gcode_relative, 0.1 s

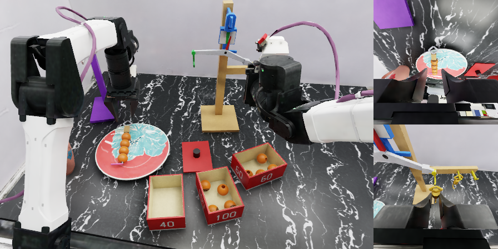R 451 -69 187, 98 13 -17, 13 -99 0, 20. L 401 293 88, 0 5 -100, 23 -97 -5, 41. Camera -106 12 552, 72 13 -68, 16 -99 -2

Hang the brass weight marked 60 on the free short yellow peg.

T1 G91 G1 X-7.2 Y-10.9 Z-2.3 A-1.0 B5.1 C0.3 S0.0
T2 G91 G1 X0.0 Y0.0 Z0.0 A0.0 B0.0 C0.0 S41.6
